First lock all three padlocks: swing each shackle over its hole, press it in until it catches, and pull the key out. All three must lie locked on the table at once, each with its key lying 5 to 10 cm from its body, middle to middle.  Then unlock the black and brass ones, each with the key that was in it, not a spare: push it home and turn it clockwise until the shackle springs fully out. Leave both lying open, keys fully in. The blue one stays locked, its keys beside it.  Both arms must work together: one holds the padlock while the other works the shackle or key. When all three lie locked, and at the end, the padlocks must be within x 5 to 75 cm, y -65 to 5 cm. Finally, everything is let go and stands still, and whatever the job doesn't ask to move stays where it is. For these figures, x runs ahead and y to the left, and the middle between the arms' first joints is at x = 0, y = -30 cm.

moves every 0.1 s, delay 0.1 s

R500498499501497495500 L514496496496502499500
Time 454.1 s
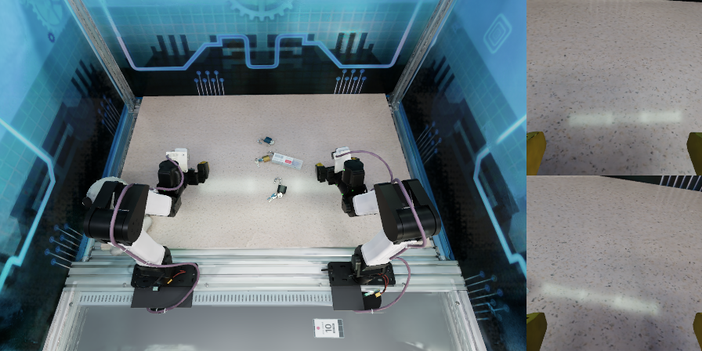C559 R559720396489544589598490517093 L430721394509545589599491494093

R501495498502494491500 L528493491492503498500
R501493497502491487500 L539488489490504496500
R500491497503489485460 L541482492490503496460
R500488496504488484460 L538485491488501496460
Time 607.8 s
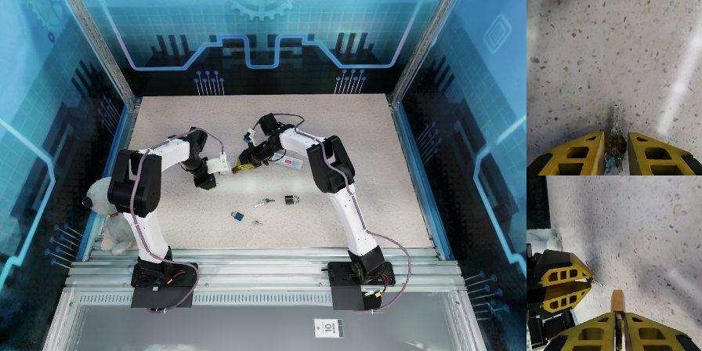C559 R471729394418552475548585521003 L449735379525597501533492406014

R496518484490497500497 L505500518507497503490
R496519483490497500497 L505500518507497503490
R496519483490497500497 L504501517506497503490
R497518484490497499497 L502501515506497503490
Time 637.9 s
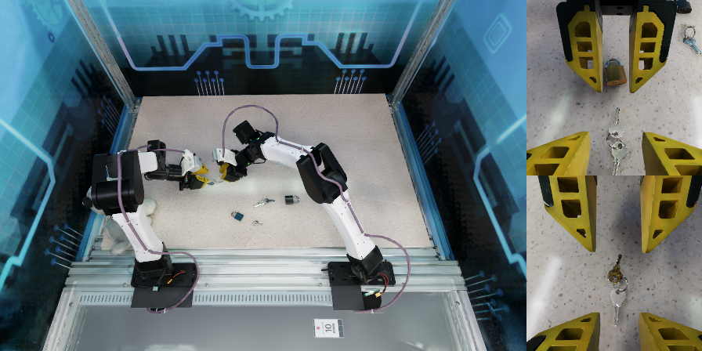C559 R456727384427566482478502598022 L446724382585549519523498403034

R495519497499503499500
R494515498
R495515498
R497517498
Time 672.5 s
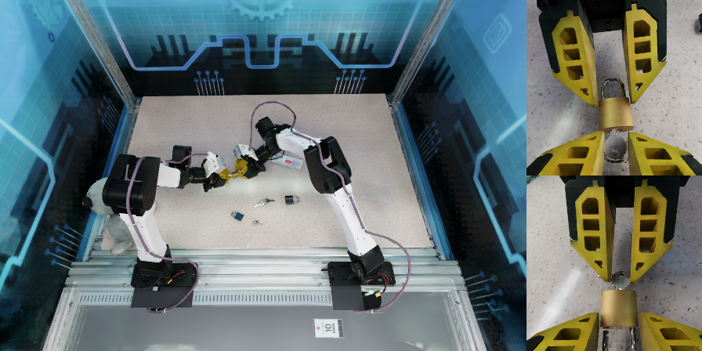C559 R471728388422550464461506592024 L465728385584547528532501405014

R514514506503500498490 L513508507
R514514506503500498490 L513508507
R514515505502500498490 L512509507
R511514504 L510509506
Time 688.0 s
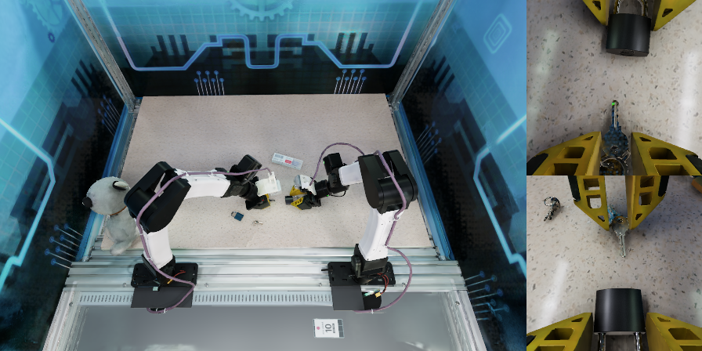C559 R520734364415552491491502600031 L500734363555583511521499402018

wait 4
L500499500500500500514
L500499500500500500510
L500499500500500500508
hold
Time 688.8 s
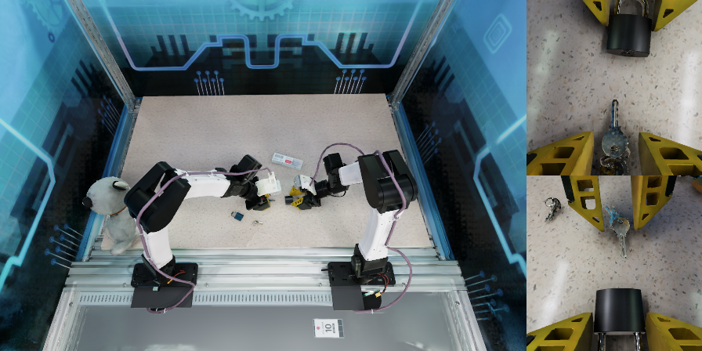C559 R520734364415552491491502600032 L500734363555583511521499402028

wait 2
L501498500499500505500
L502497500498501510500
L502497501498501509500
L500500499499501508500
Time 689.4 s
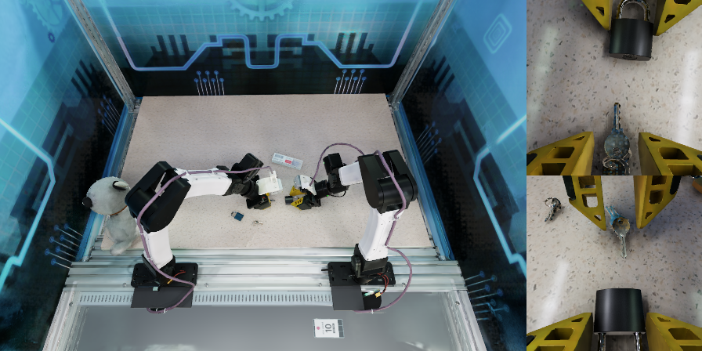C559 R520734364415552491491502600032 L502732364553584510520499402028

L494506495498500507500
L494507495498500506500
L497505496499501504500
L498504497499501504500
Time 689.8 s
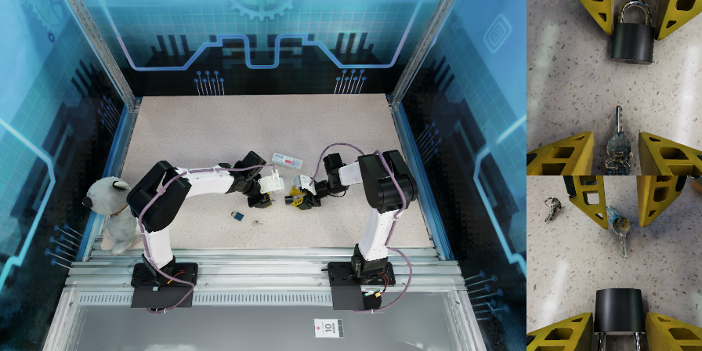C559 R520734364415552491491502600032 L501733364550586509521499402028

L499503498499501503500
hold
hold
hold
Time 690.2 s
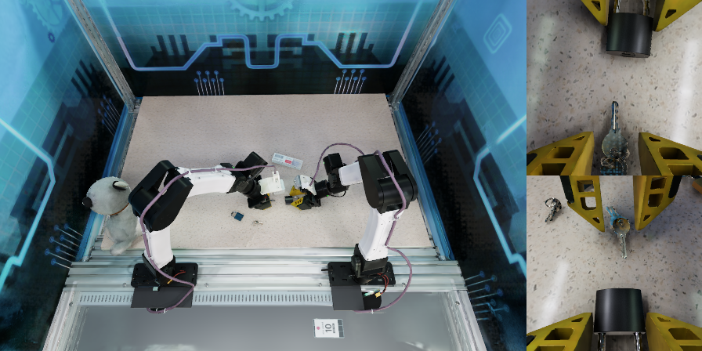C559 R520734364415551491491502600032 L500733363548587508520498402028

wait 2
L502499501
L502499502
L502500502
hold
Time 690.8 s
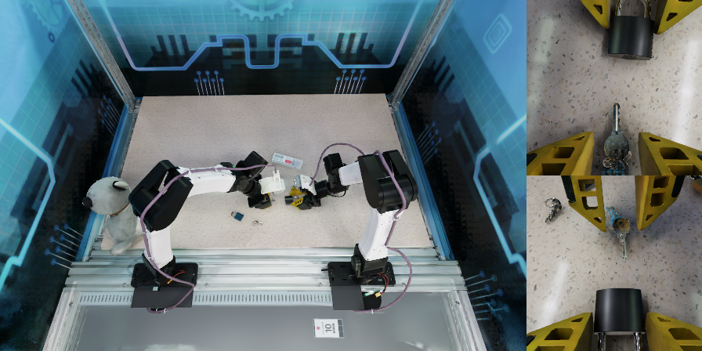C559 R520734364415551491491502600032 L501733364548587509520499402028

hold
hold
hold
L500500499500500500472
L500500499500500500472
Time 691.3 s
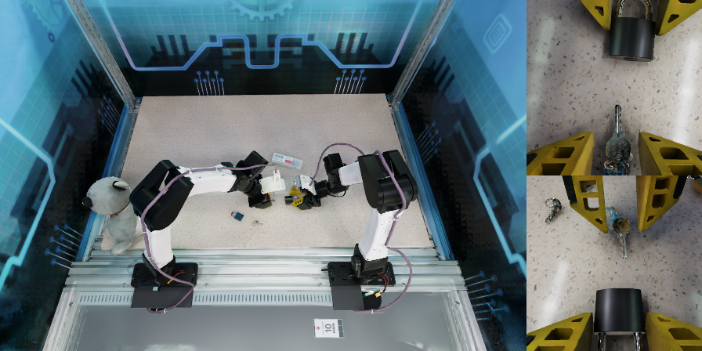C559 R520734364415551491491502600032 L501733364548587508520499402016

L500500500500500500485
L500500499500500500485
L500500500500500500485
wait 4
R500486500 L500486500
R500472500 L499472500
R495474500 L499474499503502492490
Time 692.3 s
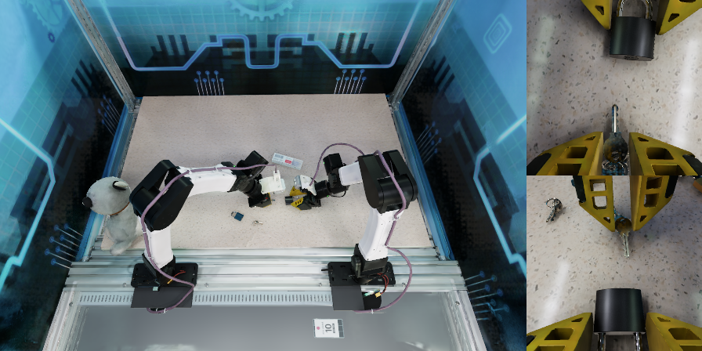C559 R520734363415552489491505599032 L501732363547588507520498402016

R490477504 L499479498506504484490
R487486506 L498486497507505479490
R486491506 L502488500508506477490
R487491508503501500490 L507485507509505476490
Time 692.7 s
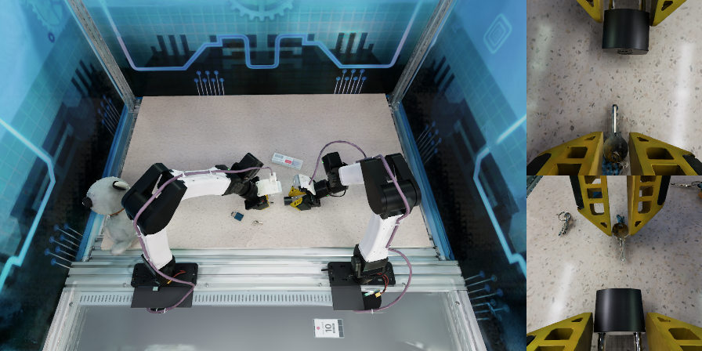C559 R518731361415551488489506599032 L498733360555584506516497401016

R488492509504502500490 L510480508511506476490
R488494509504502500490 L510478507511506475490
R489495508504502500490 L508478506511506475490
R492496507504502499490 L507477507510505479490
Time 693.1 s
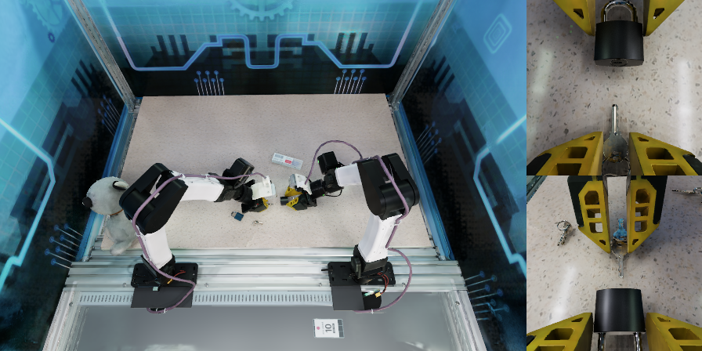C559 R514730362415551488489506599032 L498735360567574508512499401016

R495497506504502499490 L508476507509504483490
R497497506503502499490 L508476507508503487490
R498497505503502498490 L505480505506502490490
R498497505503501498490 L502484503504501492490
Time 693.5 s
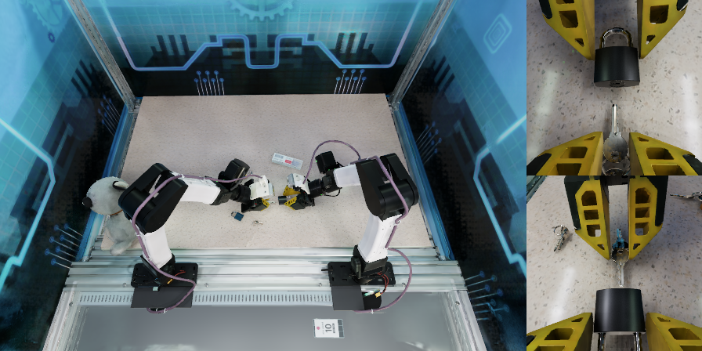C559 R513730362414550488490506599032 L500732361573567509510503401016

R498497505504501498490 L501485503504501493490
R499497506504501498490 L501486503504501494490
R500497505504501499490 L502487503503501495490
R500497504503501499490 L502492502502500497490
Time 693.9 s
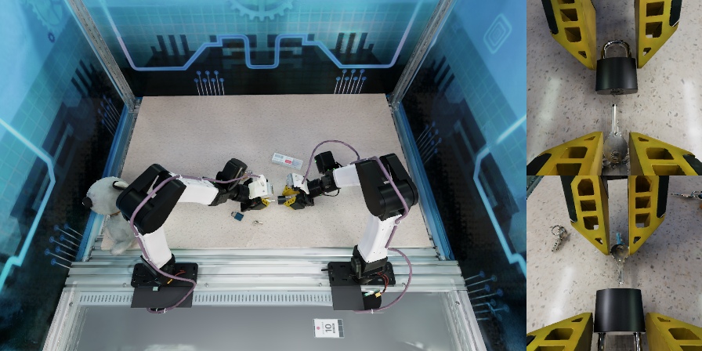C559 R513730363415552489490505599032 L500729362577563510510505401016

R500497503 L501498500
L499501500
hold
hold
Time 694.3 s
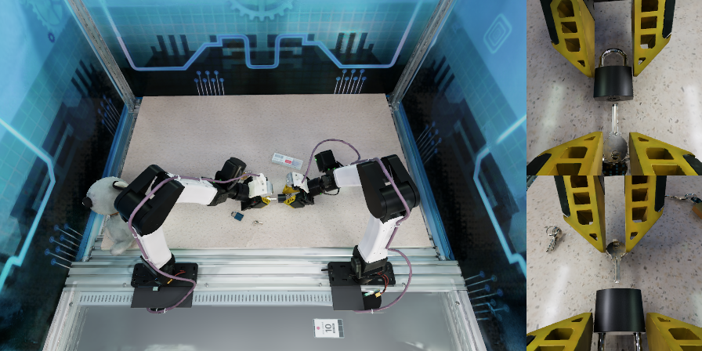C559 R513729364415552491491503600032 L501728362578562511509506401016

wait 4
R499499498
R497498497500499501490
R496498496500498501490 L500501499
R496499496 L501501498500500501490
R496500496500498501490 L502501497
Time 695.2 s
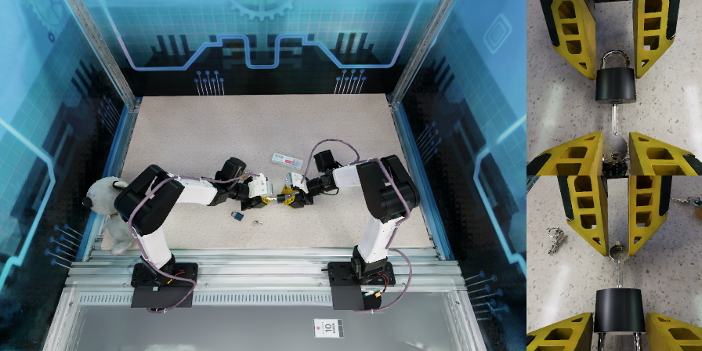C559 R512729363415552490490502599032 L501728362578562511509506401016

R496500495 L502501496500501501490
R497500496 L502501496
R497499497 L501501498
R498499497 L501501498
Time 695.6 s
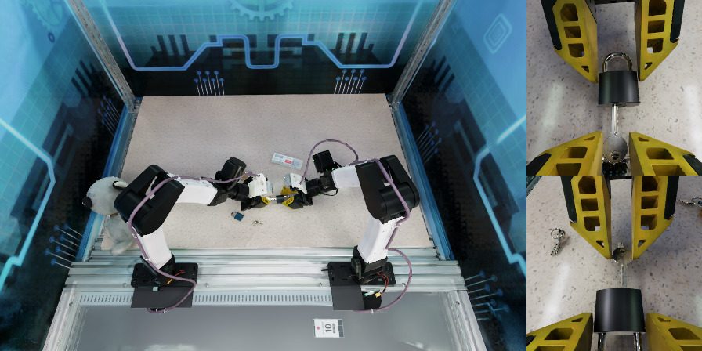C559 R511729362416552489489502599032 L501728362578562511509505401016

R498499497 L502500498
R498499497 L502500498
R498499497 L501500499
R498499497 L501500499
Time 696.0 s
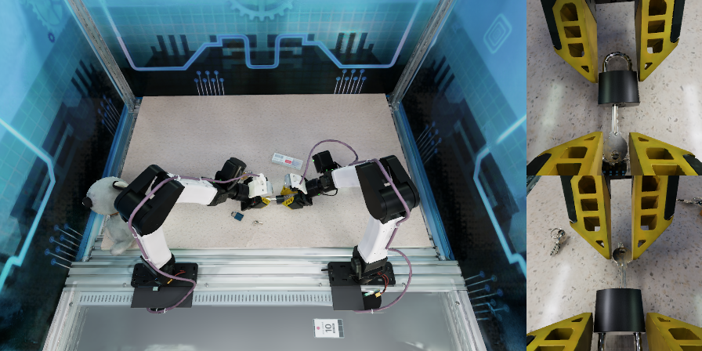C559 R511729362415552490489502599032 L501729362578562511509505401016

R498499498
R498498498
R498498499
R499498499
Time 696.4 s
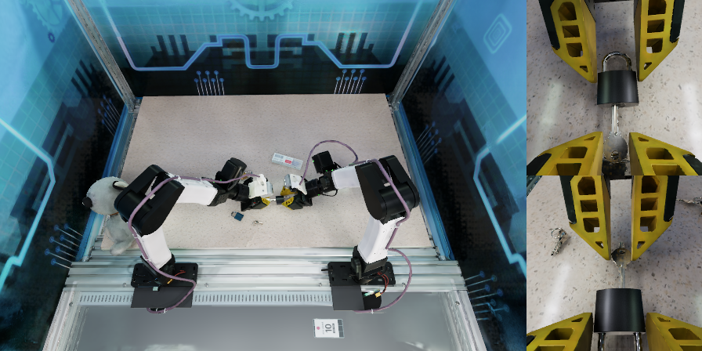C559 R511729362416552489489502599032 L501729361577563510509505401016

R499498499 L501499501
R499498499 L501499501
R499498499 L501499501
L501499501
L501499501
L501499501
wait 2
L501499501
L501499501
L501499501
L501499501
L499500502
R501501501 L498501502
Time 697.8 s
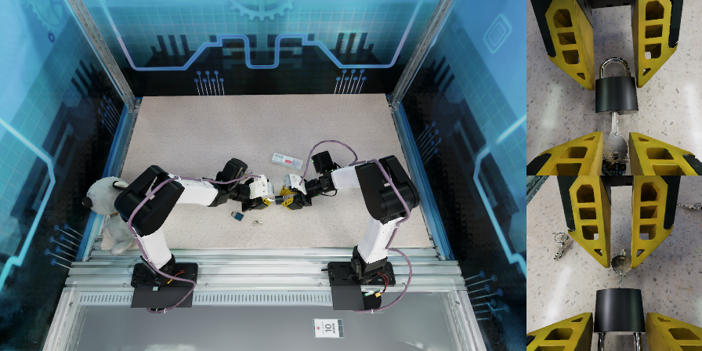C559 R511729361415551489488502599032 L502728361578562510508506401016

R501501501 L498501502
R499501500500499499490 L502499500502498501490
R497500500 L505496498504496502490
R496500500 L506495497506495502490
R495499502 L506494498506494502490
R497500504 L505495500504495501490
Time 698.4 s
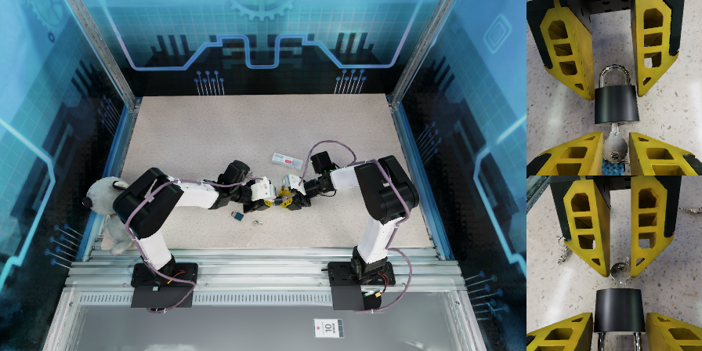C559 R509728360415550487486502599032 L503728359575564515510511401016

R497500505 L506495501506496498490
R497500505502501499490 L506494502510496495490
R496501505 L505495503503500492490
R496501505 L505495503495504489490
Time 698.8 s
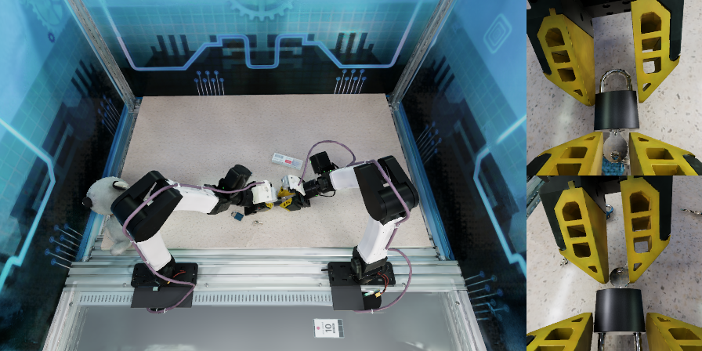C559 R509728360415550486486503599032 L503728359575562521513517402016

R496501505 L506495503487508492490
R497501505 L508495501482511494490
R499502505 L509495501482506499490
R499502504 L509496499483501503490
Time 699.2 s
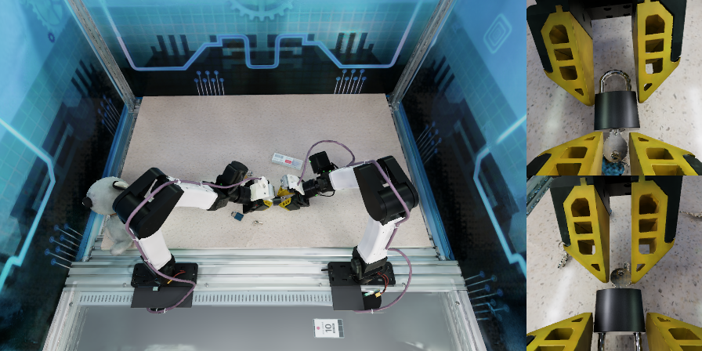C559 R508728361414550487487503599032 L502728360578562510510504401016

R499502502 L509496497495500500490
R499502502 L508496498505500497490
R500503502 L508496499507500496490
R499502502 L508496499506500497490
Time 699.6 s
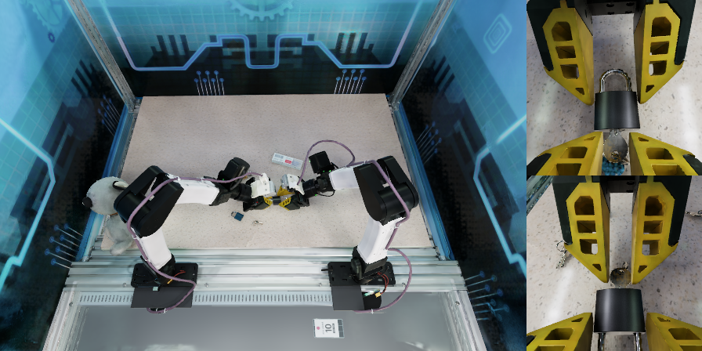C559 R508728361414550487487503599032 L502728360577563511511504401016

R499502502 L507495500503501497490
R499501502 L507495499502501497490
R499501502 L507495499502501497490
R499501502 L507495499501501497490
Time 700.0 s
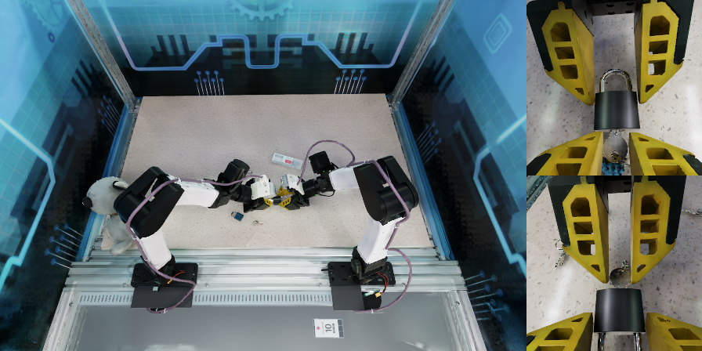C559 R508728361415551488487502599032 L503728360577563512511506401016

R499501502 L507495499501501497490
L507494499501502497490
L506494499501502497490
R498496503493500499490 L504491501508502498490
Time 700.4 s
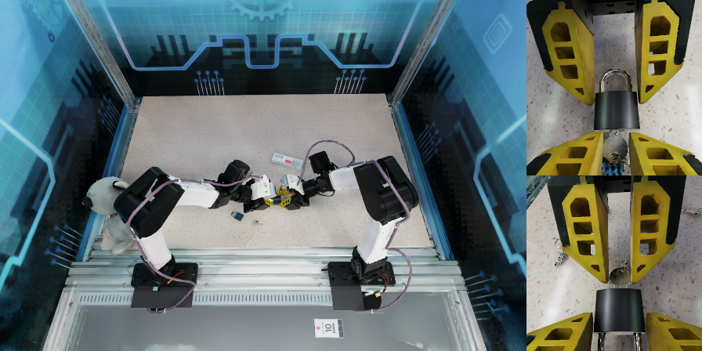C559 R509728361415551488487502599032 L503728360577563513512506401016

R497491504486500498490 L502488503516502498490
R496489504480500498490 L502485503523502499490
R497490502475500499490 L502486502526503501490
R498493499472500499490 L503489499526504502490
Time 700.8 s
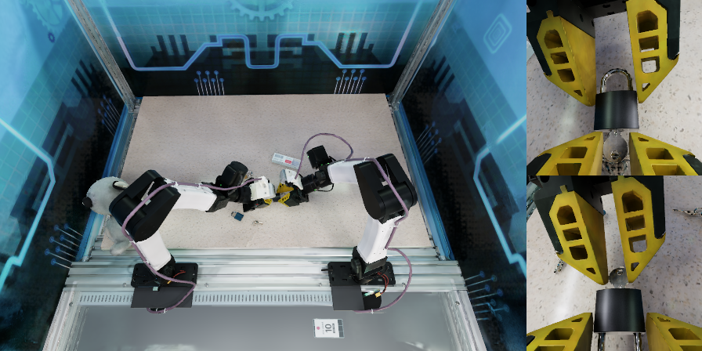C559 R507725363417552482487513598032 L502725362576560525514523404016

R499493498470501500490 L504489498527505502490
R500492498470501500490 L505488499528505501490
R501491498470502501490 L506487499528505501490
R501490499470502501490 L507486499528506501490
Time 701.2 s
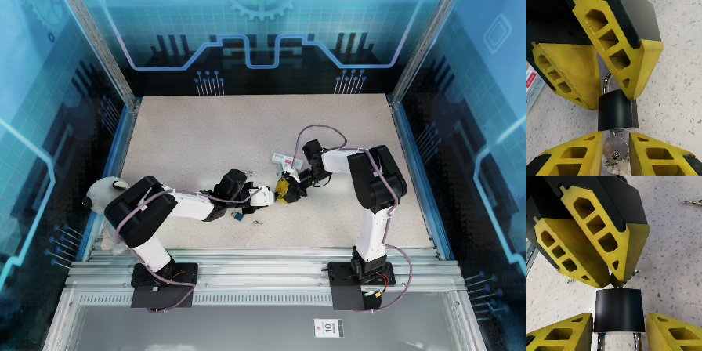C559 R506725364419550469487536592032 L501724363573556539512546412016

R501489498469503501490 L507485499529506501490
R501490498476503502490 L507487498522506500490
R502492497483503503490 L508488497514506500490
R503494497488503503490 L509491497508506499490
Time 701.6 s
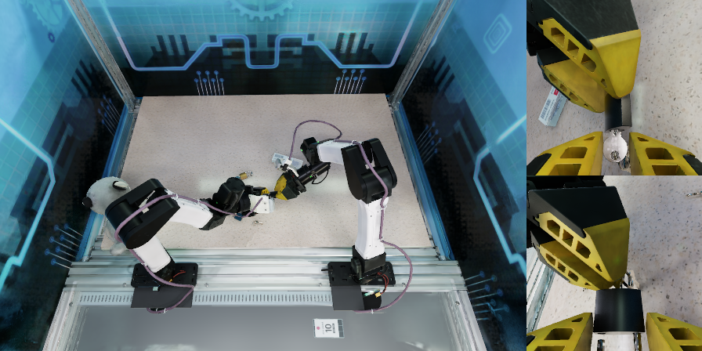C559 R506723364419545462489552585032 L500722363572549549510563423016

R502496497489502503490 L508492497506505499490
R505499498497502503490 L509495498497504498490
R508501498505502504490 L511498498489504497490
R511503498511502504490 L514500498481504497490
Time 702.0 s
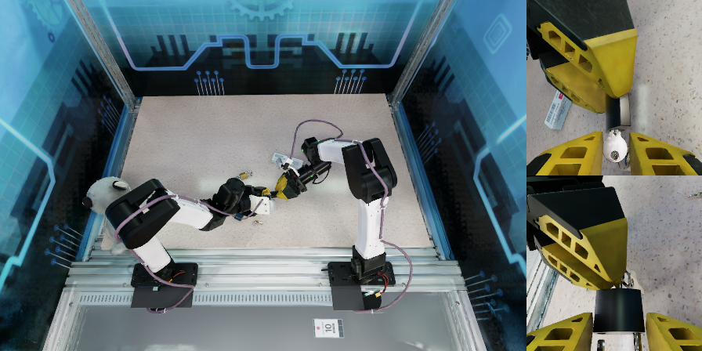C559 R506723364419544462488552585032 L501722362572549548509563423016

R514503499517502504490 L517500499476504496490
R514503503522502503490 L518500501473504495490
R514506503524501502490 L517502500471503495490
R514508503524501501490 L517505500470503495490
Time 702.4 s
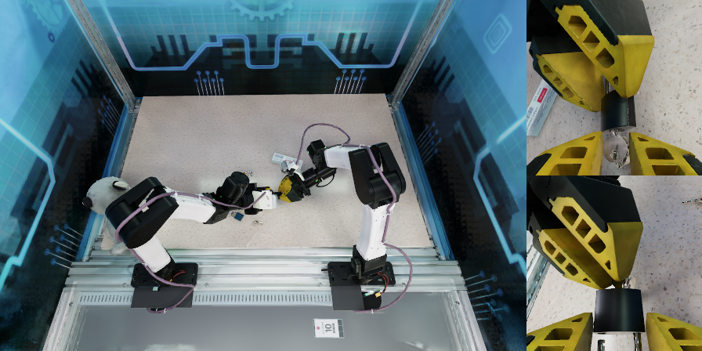C559 R510723363416547472487533593032 L504723362574556536509545411016

R514509502524500501490 L517506499470503495490
R514509502524500501490 L517506499470503496490
R513508502524500502490 L516505499470503496490
R517514503517501501490 L519511499477502496490
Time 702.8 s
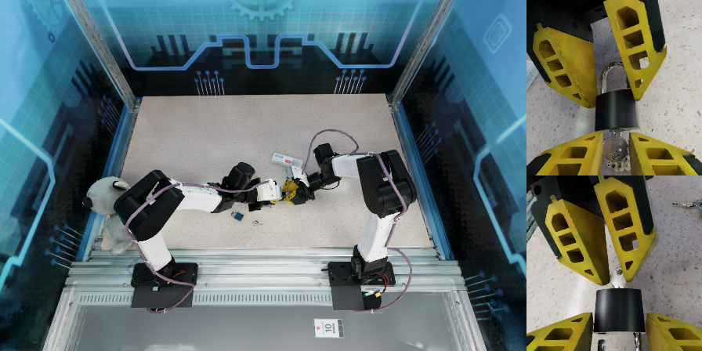C559 R514725363415551483487510599032 L508725363576562521511520403016

R520519504510501501490 L522515499485502496490
R518519503504501500490 L519515501491502497490
R518520500 L518516500494502498490
R517520497 L518517498495502499490
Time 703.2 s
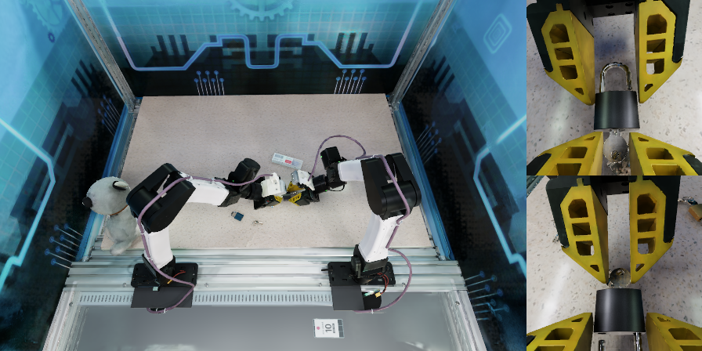C559 R518728365415552489486499599032 L512728364578561516512511401016

R518520496 L518516497495503500490
R516517496497501500490 L516514496496503500490
R515514496496501500490 L515511495496503500490
R515512495495501500490 L515509495496503500490
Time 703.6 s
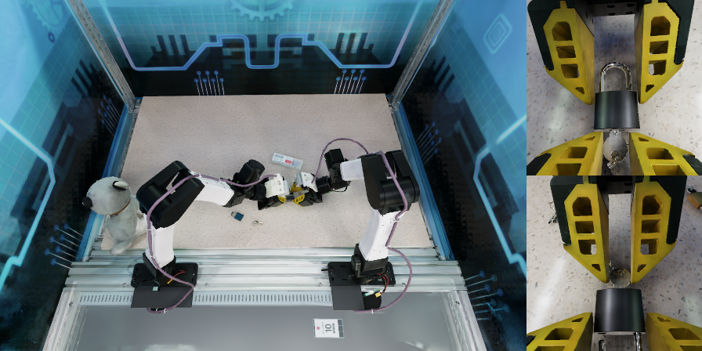C559 R521731366415552490485495599032 L515731365578561516513510401016

R515512495494502500490 L516509495496503500490
R515512495493502500490 L516509495496503500490
R515511496494502500490 L515508495496503500490
R512509496494502500490 L513507496497503500490
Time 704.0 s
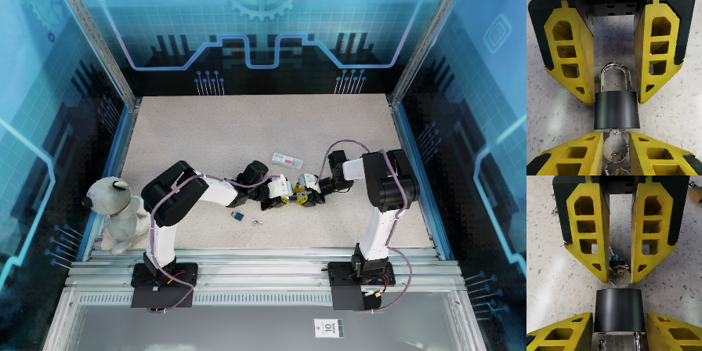C559 R523733365415551490485495599032 L517733365578561515512509401016

R509508496494502500490 L511505497497503499490
R507507497493502500490 L509504497497503499490
R507507497493502500490 L508504497497503499490
R507507497493502499490 L508504497497503499490
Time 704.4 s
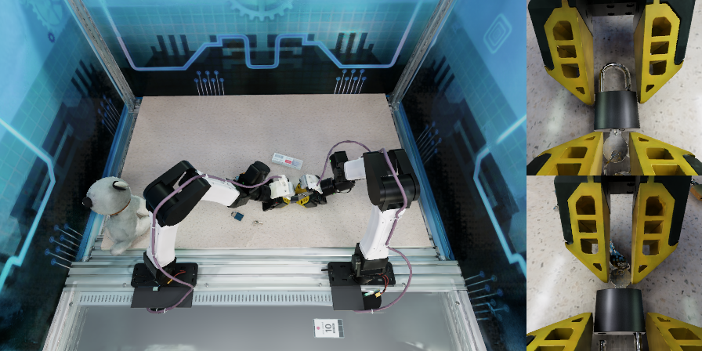C559 R524733365415551490485495599032 L518733365577561515512509401016

R507507497493502499490 L508504497497503499490
R505505496494502499490 L507503497498503499490
R504503497495501500490 L504501497
R502501498497501500490 L502499497
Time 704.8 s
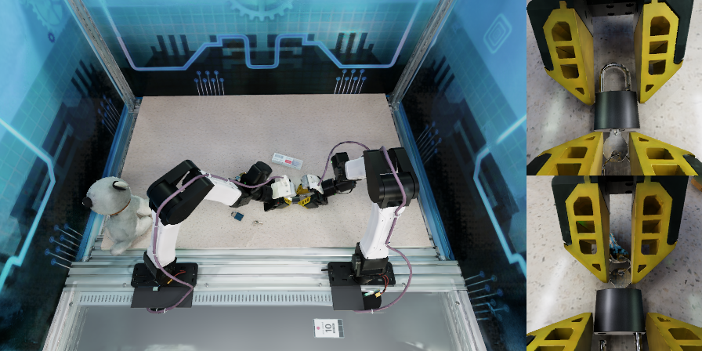C559 R526734365415551489486499599032 L520734364578561513511507401016

L501499498
L501499499
hold
hold
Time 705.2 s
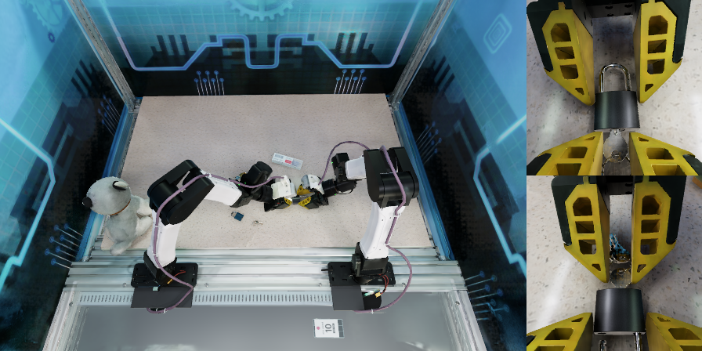C559 R526734365415551488487501599032 L520734364578561512510507401016

hold
R500501500500500499519 L501499499500500500523
R500501500500500499519 L501499499500500500523
R500501500500500499516 L500500500500500500518
L493507502499498503500
L489511503498496505500
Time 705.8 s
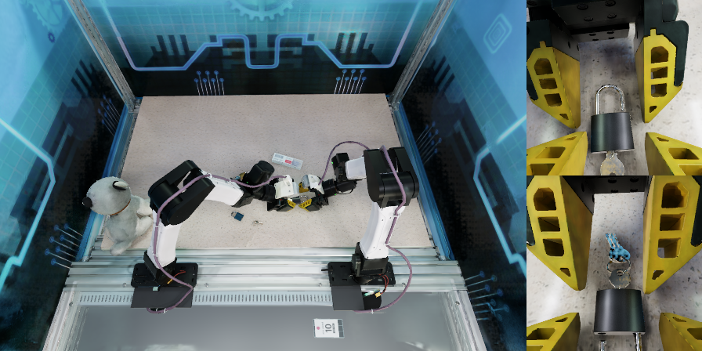C559 R526734365415551488487501599049 L523731363581558510507508401037

L489511502498496505500
R502489500 L488498501498497505500
R504476501 L486485500498497505500
R508467501 L484475500499497504500
R511459504 L482463502501497502500
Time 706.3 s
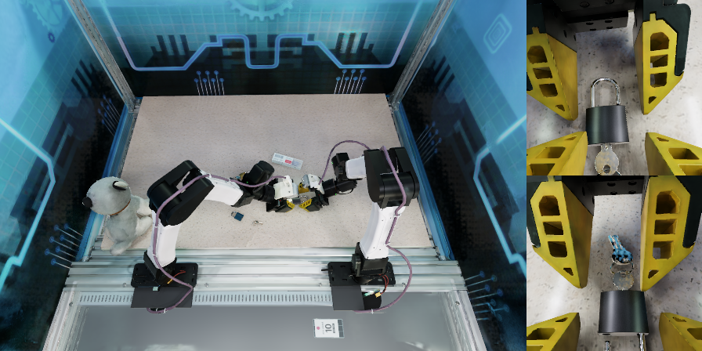C559 R526731364415550487486503599049 L521730362579560509507505400037

R510469501 L485471504501497501500
R508481499 L487486502500498502500
R505491496 L490499500499499504500
R504493498 L491501499499499504500
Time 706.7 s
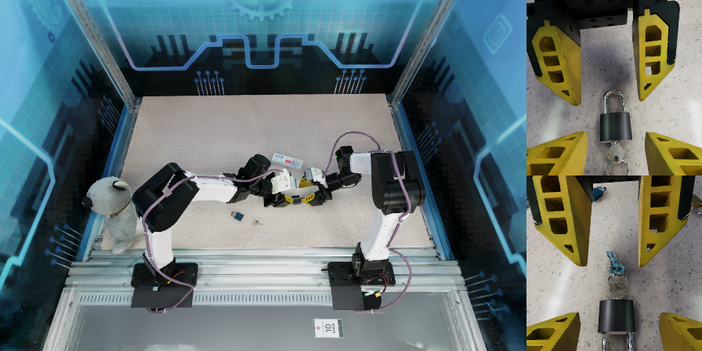C559 R527725365415550487486503599049 L520723363580559511509507401037

R504493500 L492499501
R504493501503500500500 L493498502
R504493502503500500500 L495496502
R503494502503500500500 L497495502
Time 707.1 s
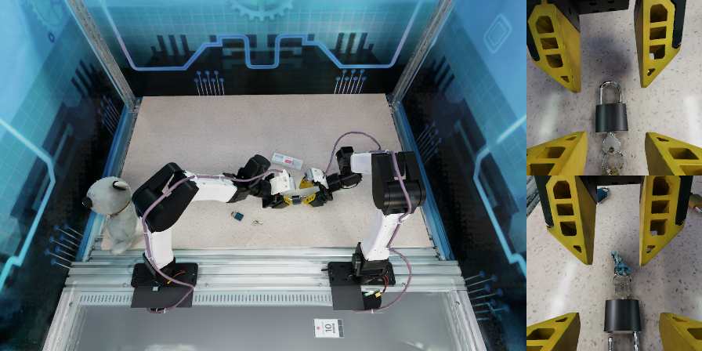C559 R528724365415550487486503599049 L518724363578561510509505401037

R501497502 L498496502
L499498502
hold
hold
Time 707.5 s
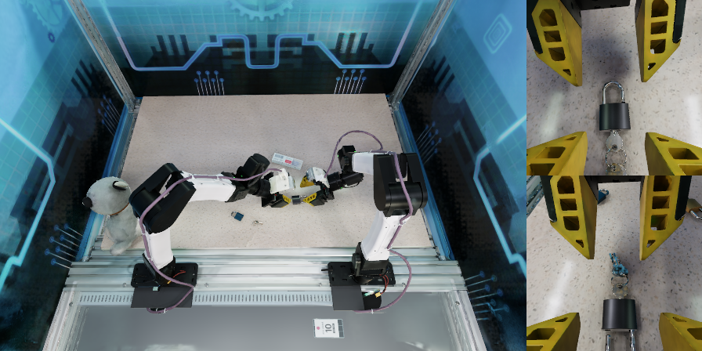C559 R528723365415550487486501599049 L518722363578561511510506401037

hold
hold
R505493504500505497500 L486494502500499501500
R510486508499509494500 L473489504499497502500
